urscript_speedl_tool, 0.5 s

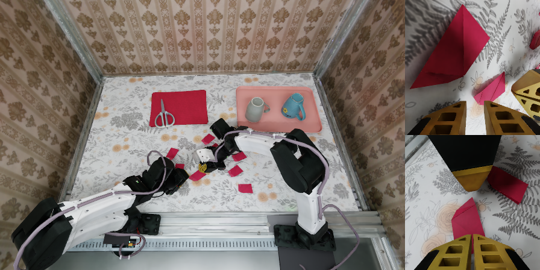R -23 819 313, -68 66 -33, -42 2 91, 0. L -91 825 278, 53 75 38, 61 -66 45, 14. Camera 851, -2 87 50, 100 2 0

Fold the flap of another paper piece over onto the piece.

speedl(in_tool([-0.004, 0.000, 0.015, 0.00, 0.00, 0.00]), a=5) # right
rq_move(255) # right
speedl(in_tool([-0.003, -0.007, 0.011, 0.00, 0.00, 0.00]), a=5) # left
rq_move(214) # left
